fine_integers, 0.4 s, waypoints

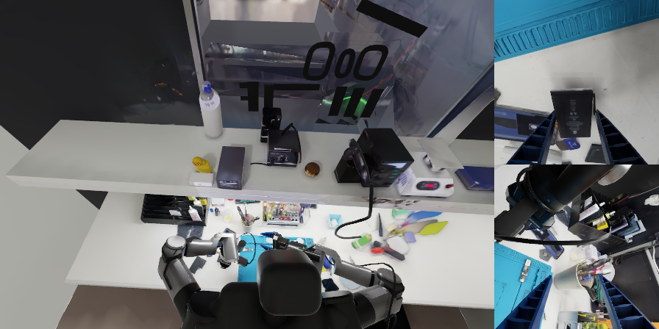R 338 -13 226, 43 80 -42, 66 4 75, 60. L 293 193 35, 5 14 -99, -96 27 -1, 47. Camera -42 78 1303, 64 -1 -77, -1 -100 1
33808,-1334,22617,-13623,-22211,-16547,5971,29325,19348,3502,-18190,24068,1169,4726

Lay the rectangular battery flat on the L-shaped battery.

33814,-1337,22619,-13631,-22207,-16543,5996,29902,29784,2959,-27586,13841,2032,3060
